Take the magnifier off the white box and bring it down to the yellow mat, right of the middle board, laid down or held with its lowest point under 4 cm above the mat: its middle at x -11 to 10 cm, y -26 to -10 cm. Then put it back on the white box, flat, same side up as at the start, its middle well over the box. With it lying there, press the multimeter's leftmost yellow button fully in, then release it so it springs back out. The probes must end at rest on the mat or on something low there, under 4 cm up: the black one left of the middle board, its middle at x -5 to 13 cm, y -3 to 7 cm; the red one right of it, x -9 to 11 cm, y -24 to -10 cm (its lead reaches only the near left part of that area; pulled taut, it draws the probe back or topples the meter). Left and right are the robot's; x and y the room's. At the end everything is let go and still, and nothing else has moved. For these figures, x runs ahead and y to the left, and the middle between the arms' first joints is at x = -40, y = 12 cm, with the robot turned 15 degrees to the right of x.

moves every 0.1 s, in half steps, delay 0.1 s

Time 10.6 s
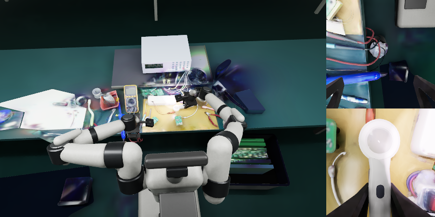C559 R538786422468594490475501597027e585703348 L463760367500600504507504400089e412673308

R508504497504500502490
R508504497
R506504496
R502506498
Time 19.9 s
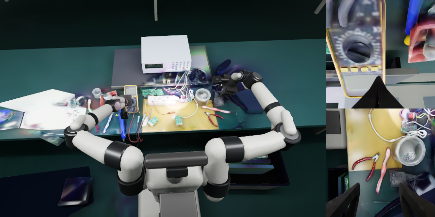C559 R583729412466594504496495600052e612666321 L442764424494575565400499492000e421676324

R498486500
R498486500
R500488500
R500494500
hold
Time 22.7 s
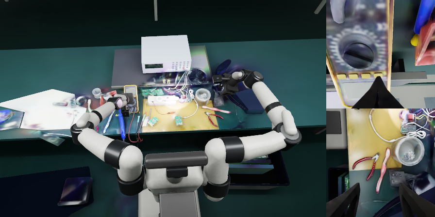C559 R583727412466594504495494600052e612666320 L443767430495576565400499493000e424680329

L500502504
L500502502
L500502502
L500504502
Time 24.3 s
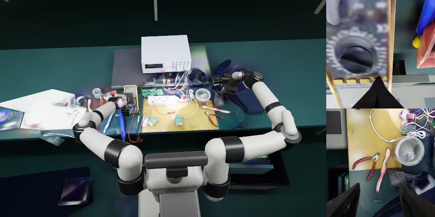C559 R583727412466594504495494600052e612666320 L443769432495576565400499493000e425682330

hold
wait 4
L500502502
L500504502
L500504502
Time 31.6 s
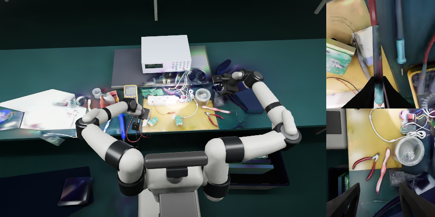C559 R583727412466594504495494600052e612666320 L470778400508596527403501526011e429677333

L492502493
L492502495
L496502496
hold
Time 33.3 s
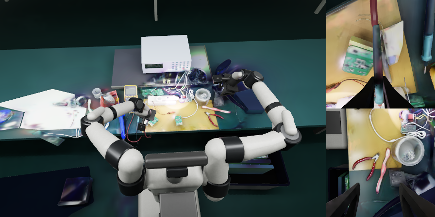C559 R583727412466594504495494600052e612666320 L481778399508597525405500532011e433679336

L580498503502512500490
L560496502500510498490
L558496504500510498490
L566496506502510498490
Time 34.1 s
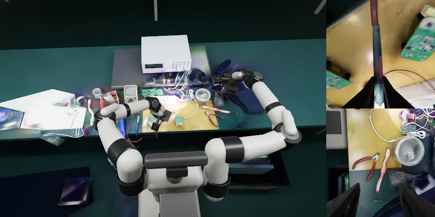C559 R583727412466594504495494600052e612666320 L504779398511597523410500544011e444683344

L582496506502512498490
L566494502500510496490
L558496504502508498490
L562498506502510500490
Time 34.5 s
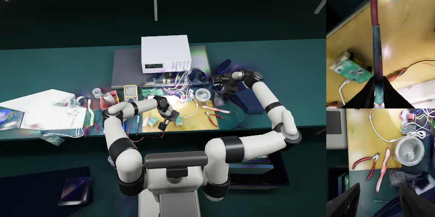C559 R583727412466594504495494600052e612666320 L516779398513597522413501549011e451685347

L580498505502512500490
L566492502502510496490
L560494502502510498490
L564498506500510500490
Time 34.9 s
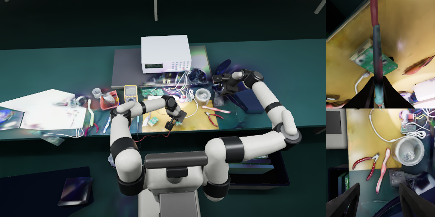C559 R583727412466594504495494600052e612666320 L527779398514597522416500555011e459687350

L582496504500512498490
L570490497500510496490
L562502496500508496490
L552512503500506498490
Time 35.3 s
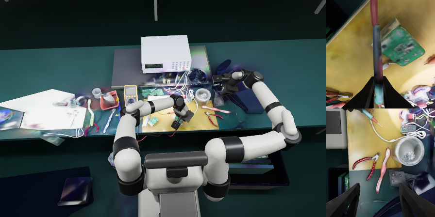C559 R583727412466594504495494600052e612666320 L538779398515597521420499560011e468689351

L552514501500508498490
L550500495500508496490
L536506496
L518518501
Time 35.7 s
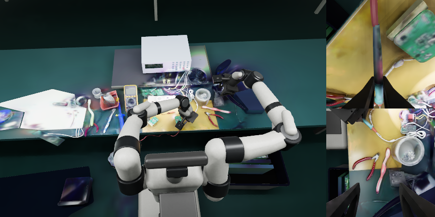C559 R583727412466594504495494600052e612666320 L545782399515597521422499563011e475692352

L514522501
L520514499
L520510501
L518504501
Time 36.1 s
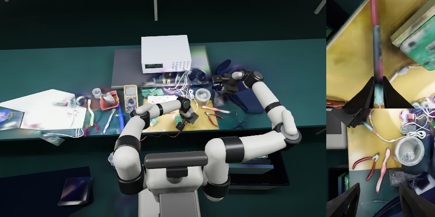C559 R583727412466594504495494600052e612666320 L546786399515597520422499563011e478694351

L514504503
L512506505
L512508503
L512508503
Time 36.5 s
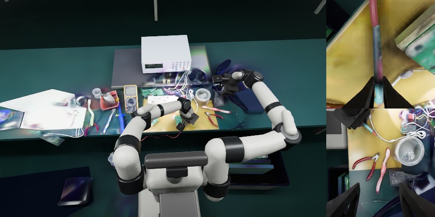C559 R583727412466594504495494600052e612666320 L546788399515597520422499563011e479696351

L512504503
L512500503502500496518
L512498503502500496518
L510496505500500496514
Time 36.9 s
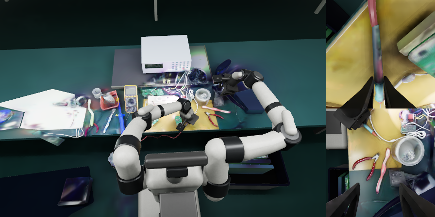C559 R583727412466594504495494600052e612666320 L546789399515597520422499563019e479696351

L508496505
L508496503
L508498503
L506498502
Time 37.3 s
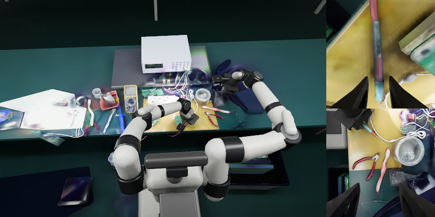C559 R583727412466594504495494600052e612666320 L547789399516597520422500563026e480696351

L504498500
hold
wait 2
L500464500
L500428500
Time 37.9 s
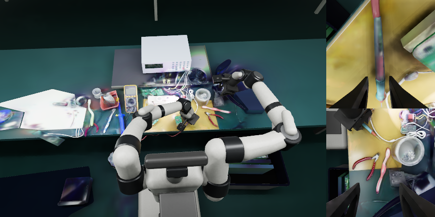C559 R583727412466594504495494600052e612666320 L548788398517597520422501563026e479695351

L476400504
L445398506
L445444508502498506500
L469482512504498506500
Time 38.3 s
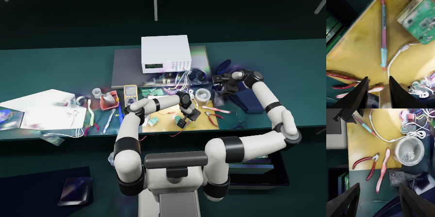C559 R583727412466594504495494600052e612666320 L546770397519596519423502563026e472686352

L488502501
L494502498
L496502498
L496502498
L496502498
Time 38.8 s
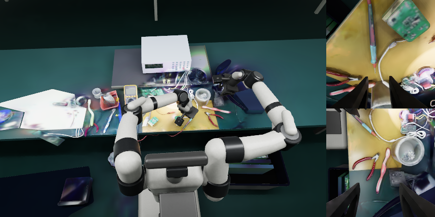C559 R583727412466594504495494600052e612666320 L543769399517596521422501562026e470684352

hold
hold
hold
L488504501500496500500e492500499
L453512509498488500500e470498496
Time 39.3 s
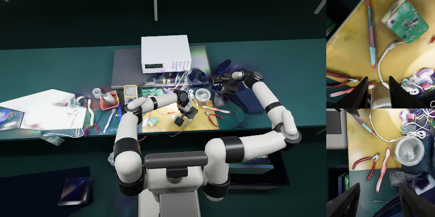C559 R583727412466594504495494600052e612666320 L543769398516596521422500563026e469684352

L404522520496478502500e445494490
L347530534496464504500e417488482
L313530532494456504500e400482471
L296526520494450502500e394476461
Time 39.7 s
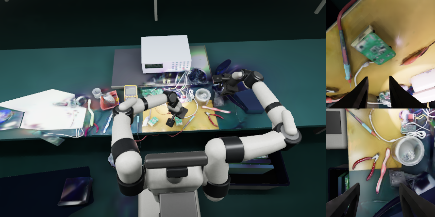C559 R583727412466594504495494600052e612666320 L523774400512597519413501550026e458683349

L291518508496448502500e393470451
L296510492496448502500e400466441
L315502486498450500500e414466438
L343496479500454500500e430468441
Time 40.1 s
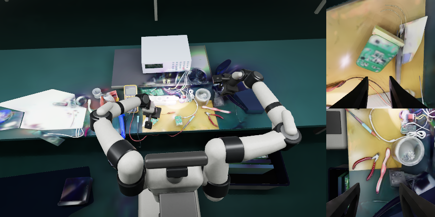C559 R583727412466594504495494600052e612666320 L483779400503598517402500517026e439678340

L381494480502464500500e447474450
L429492489502478500500e468484468
L470494500502490498500e487492485
L498494504
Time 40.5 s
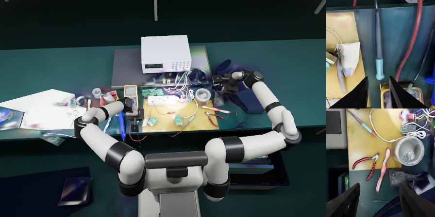C559 R583727412466594504495494600052e612666320 L461779395498599516400499497026e429673332

L502496506
L502496506
L502496506
L500496506
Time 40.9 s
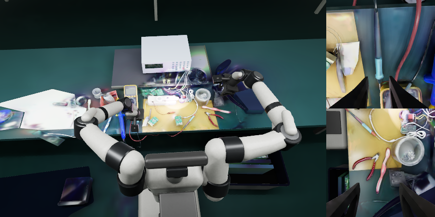C559 R583727412466594504495494600052e612666320 L461778395498599517400499496026e429673331

L500498504
hold
hold
hold
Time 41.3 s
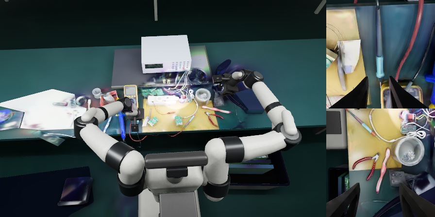C559 R583727412466594504495494600052e612666320 L462778396499598517400500496026e429674332

L498526504
L496552506500502500500
L496558502
L506548496
L506536500
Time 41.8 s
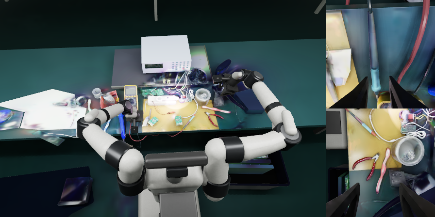C559 R583727412466594504495494600052e612666320 L460786396499599517400500496026e430678333

L502532502
L504520500500502500473
L504506502500500500473
L504500504500500500487
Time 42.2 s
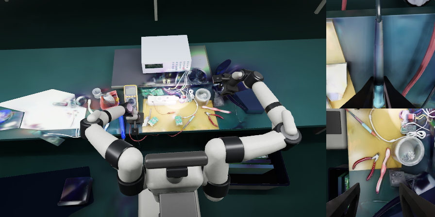C559 R583727412466594504495494600052e612666320 L460791396499599517400500497012e431681334

L502500504502500500489
L502500504502500500489
L500500502500500500489
L515456491
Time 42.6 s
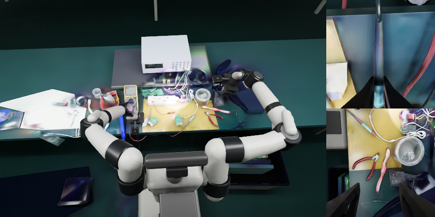C559 R583727412466594504495494600052e612666320 L460791396499599517400500497011e431680334

L533412480
L523428491
L490472503
L482504493
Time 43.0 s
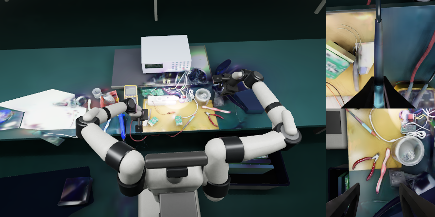C559 R583727412466594504495494600052e612666320 L468779396502598519400502498011e430674332

L487508489
L490504493
L490504493
L492504493
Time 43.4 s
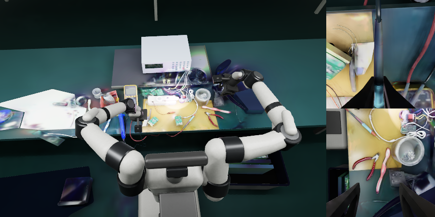C559 R583727412466594504495494600052e612666320 L466779395501598518400502497011e429674332

L496504496
hold
hold
hold
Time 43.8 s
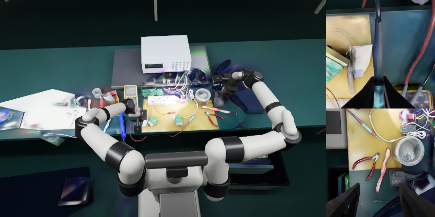C559 R583727412466594504495494600052e612666320 L466780395501598518400501497011e429674332

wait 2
L530500504
L560500508
L583498512500502498490
L591498514
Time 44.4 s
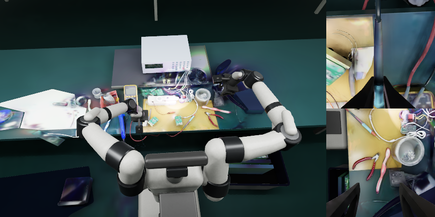C559 R583727412466594504495494600052e612666320 L469780394498599516400498497011e431675334

L589496518502504496490
L585496516
L583496516
L583496516
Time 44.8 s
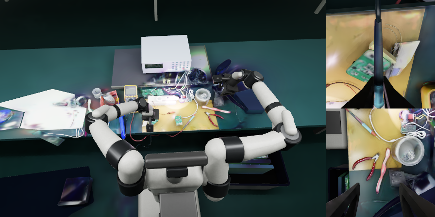C559 R583727412466594504495494600052e612666320 L485780397499599517400499499011e437678339

L583498516
L579506513502502496490
L567512511
L556514508
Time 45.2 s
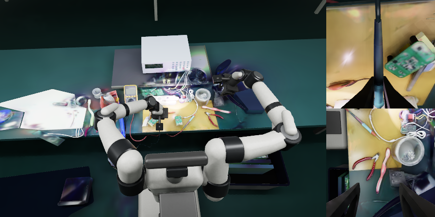C559 R583727412466594504495494600052e612666320 L499781399499599517400499500011e444682343

L538506507
L526510508
L518516507
L518520505
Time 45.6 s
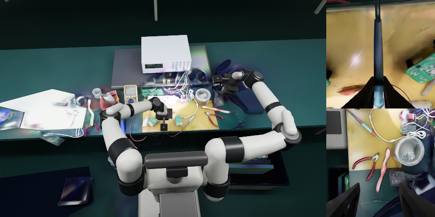C559 R583727412466594504495494600052e612666320 L504785400499599517400499500011e448686346

L520514503
L518510505
L514504505
L514504505
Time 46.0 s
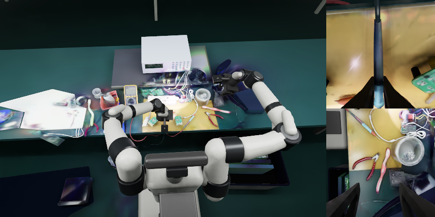C559 R583727412466594504495494600052e612666320 L505788399499599517400499500011e449688346

L514506505
L514508505
L514508505
L512504505
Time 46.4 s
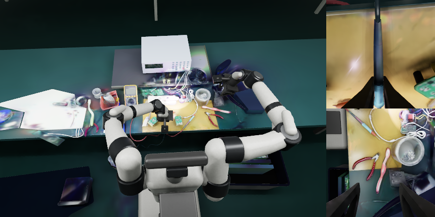C559 R583727412466594504495494600052e612666320 L505790400498599517400498500011e450689346

L514498505500500496526
L512496505502500498526
L512496505502500496520
L514496501
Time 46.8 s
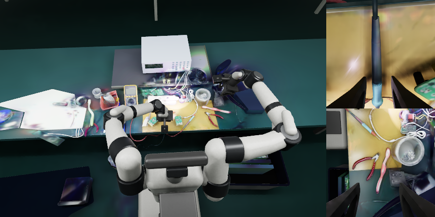C559 R583727412466594504495494600052e612666320 L504790400498599517400498500033e450690346

L514496503
L510498501
L508498501
L504498500
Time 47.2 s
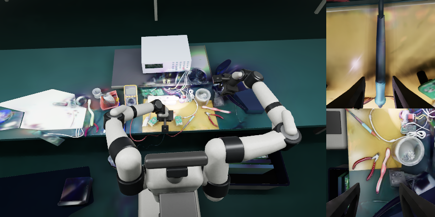C559 R583727412466594504495494600052e612666320 L505790400499598517400499500034e450689346

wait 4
L500464500
L500428500
L465412484
L420422469
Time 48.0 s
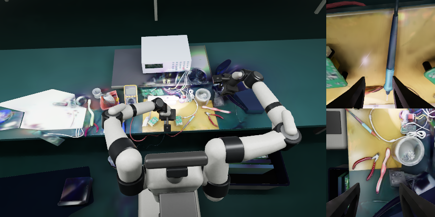C559 R583727412466594504495494600052e612666320 L510781398503598517400503502034e447684345

L397434453499496508500
L401434451500494506500
L411426452
L411426452
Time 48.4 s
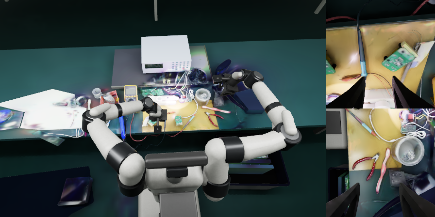C559 R583727412466594504495494600052e612666320 L494767389501598518400501501034e435670335

L411430448
L413430446
L446456470
L472484492
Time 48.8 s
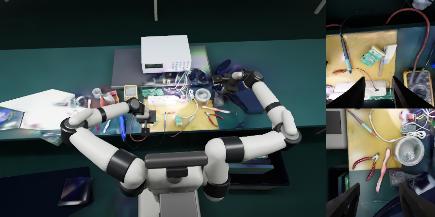C559 R583727412466594504495494600052e612666320 L479753379500598519400500500034e426657321

L494500496
L496502496
L496502496
L496502496
L498502496
L498502496
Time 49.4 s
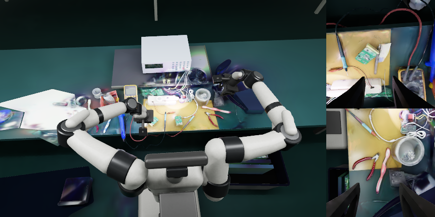C559 R583727412466594504495494600052e612666320 L477752379500598519400500500034e425655318

hold
hold
hold
hold
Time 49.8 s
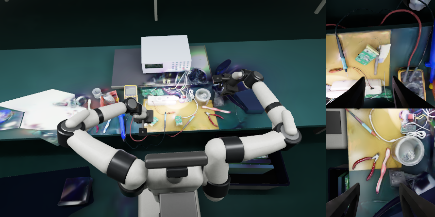C559 R583727412466594504495494600052e612666320 L477752378499598518400500500034e425656318

hold
hold
hold
hold
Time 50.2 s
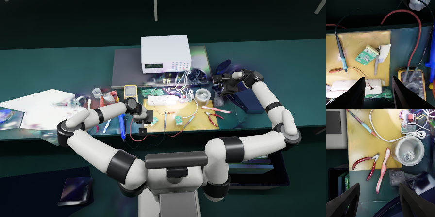C559 R583727412466594504495494600052e612666320 L477752378499598518400500500034e425656318

hold
hold
hold
hold
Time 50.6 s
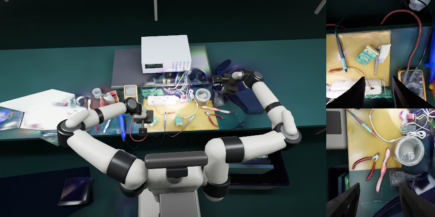C559 R583727412466594504495494600052e612666320 L477752378499598518400500500034e425656318

done
